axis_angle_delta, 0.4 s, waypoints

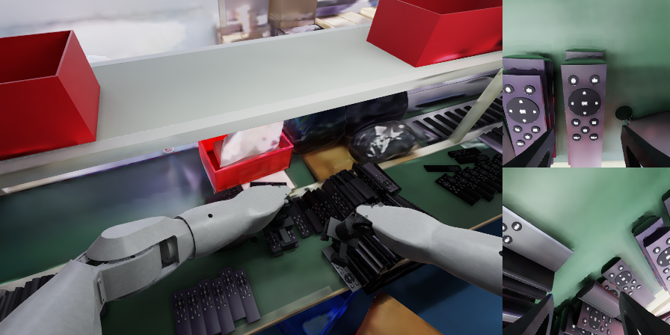R 560 -213 117, 18 20 -96, 32 91 25, 55. L 596 -24 98, 1 1 -100, -33 94 1, 54. Base. Camera 159 62 906, 69 0 -73, 0 -100 0

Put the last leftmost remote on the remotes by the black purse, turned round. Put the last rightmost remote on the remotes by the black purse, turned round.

right rotation: 0.00 0.64 -0.77 0.1; gripper: 5.6
left position: -1.8 1.3 2.8; rotation: -0.42 -0.49 0.77 5.2; gripper: 8.1
